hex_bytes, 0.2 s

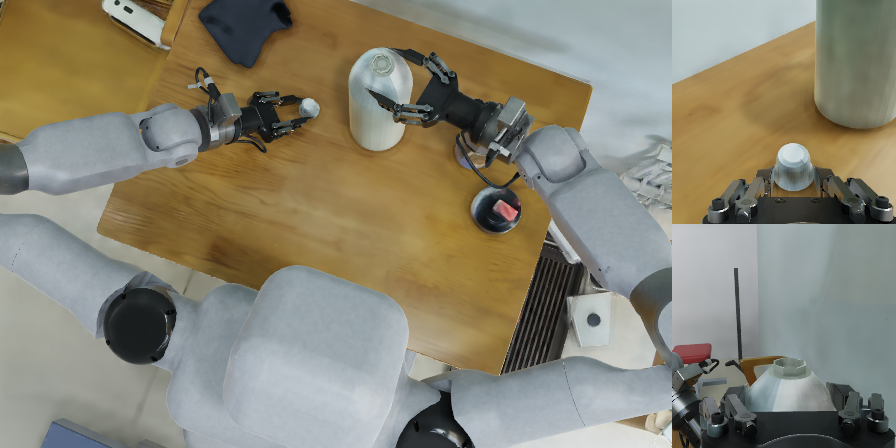R 70 1152 418, -84 17 52, 52 0 85, 73. L -57 1415 436, 73 59 33, 41 0 -91, 35. Camera 2171, 0 99 15, 100 0 0

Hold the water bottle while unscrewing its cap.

8008008008008008009A57FF8057FD800800800FFF
